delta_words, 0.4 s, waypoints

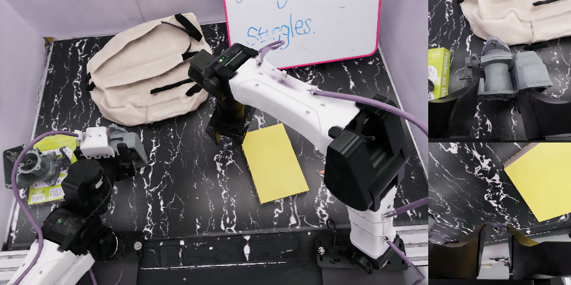R -15 616 242, 0 100 -1, 93 -1 -36, 37. L -312 643 226, -12 42 90, 99 9 9, 63. Camera 717, -7 93 36, 100 8 0

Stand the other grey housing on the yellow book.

R right 0 close 37 L left 6 up 9 near 3 tipnear 22 ccw 5 tipright 5 close 41
